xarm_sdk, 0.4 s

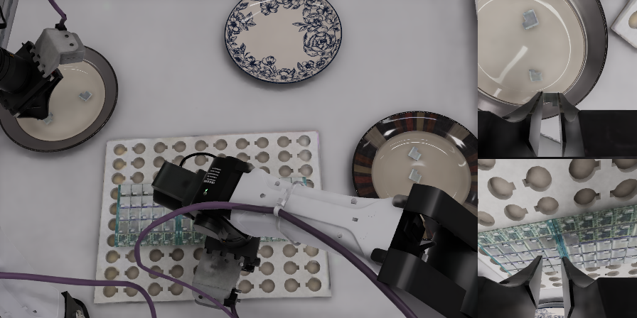R 203 64 53, 1 -1 -100, 19 98 -1, 22. L 386 420 84, 16 -27 -95, -81 -59 2, 16. Camera -2 5 854, 36 9 -93, 4 -100 -8
right.set_servo_cartesian([203.2, 63.7, 52.7, -179.3, 0.7, 168.9])
right.set_gripper_position(221)
left.set_servo_cartesian([386.3, 419.8, 83.9, 178.5, -18.2, -53.6])
left.set_gripper_position(159)

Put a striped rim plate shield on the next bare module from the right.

right.set_servo_cartesian([231.2, 2.8, 77.5, -179.5, 0.5, 125.7])
right.set_gripper_position(256)
left.set_servo_cartesian([355.4, 347.0, 103.3, 181.6, -21.8, -31.4])
left.set_gripper_position(119)
